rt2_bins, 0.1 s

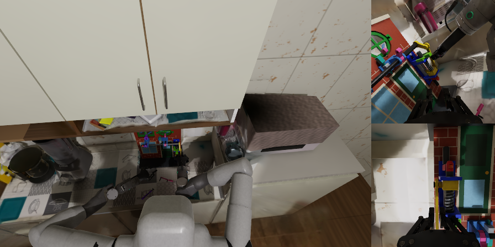R 534 -29 187, 94 5 -33, -5 100 1, 9. L 431 127 187, 57 -82 -1, -73 -49 -48, 21. Camera -78 -32 1231, 63 -2 -77, -1 -100 2

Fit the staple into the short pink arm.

0 129 128 128 128 128 128 225 128 128 128 128 128 128 179
